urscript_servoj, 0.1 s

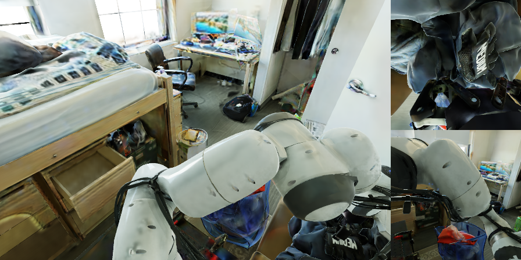R joints -52 51 11 -90 -12 139 -122, 518 -456 745, 1 3 -100, -100 9 0, 83. Camera -141 -230 1526, 66 47 -59, 58 -81 0
servoj([-0.9071, 0.8894, 0.2004, -1.5665, -0.2043, 2.4284, -2.1256])
rq_move(17)

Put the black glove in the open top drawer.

servoj([-0.8904, 0.8992, 0.1818, -1.5546, -0.2240, 2.4372, -2.1141])
rq_move(16)
